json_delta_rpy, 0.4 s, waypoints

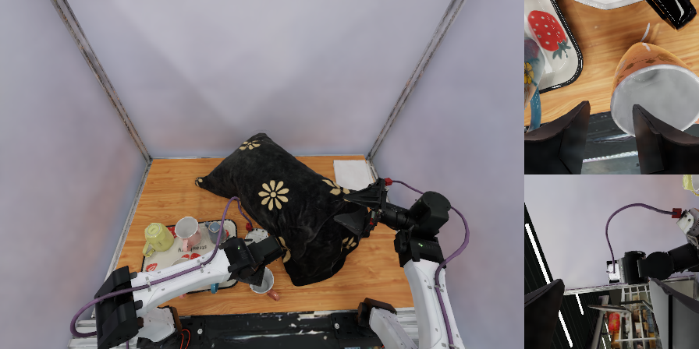R 229 -194 370, 46 89 0, -17 9 -98, 80. L 135 63 111, 29 -6 -96, -26 -97 -2, 42. Camera -66 33 891, 62 -3 -79, -4 -100 1

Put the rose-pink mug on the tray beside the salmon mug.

{"right": {"position": {"x": 0.3, "y": -0.1, "z": -0.3}, "rotation": {"roll": 0.0, "pitch": 0.1, "yaw": 0.0}, "grip": 0.95}, "left": {"position": {"x": 0.9, "y": -2.7, "z": -25.5}, "rotation": {"roll": -0.9, "pitch": 0.0, "yaw": 0.5}, "grip": 0.00}}
